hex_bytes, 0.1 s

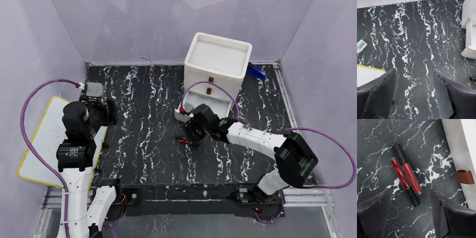R 52 884 436, -51 75 42, 65 2 76, 54. L -257 652 427, 13 31 94, 99 0 -14, 54. Camera 975, -1 87 50, 100 1 0

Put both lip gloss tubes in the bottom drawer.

81D7EB8168687B275C68F80080080080080080067C
